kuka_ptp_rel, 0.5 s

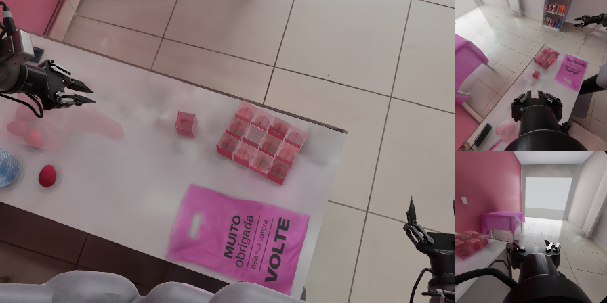R joints -97 64 72 135 36 -35 -25, 420 -332 147, 94 23 -27, 25 -97 2, 88. L joints 42 42 -5 -99 -73 17 69, 368 410 269, 30 -39 -87, -82 -56 -3, 21. Camera 104 26 1110, 28 9 -96, 32 -95 0

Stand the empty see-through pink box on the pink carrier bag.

L: PTP_REL {A1 13.62, A2 -0.63, A3 -14.38, A4 0.40, A5 1.91, A6 -3.72, A7 0.34}
L: GRIP(20.0)
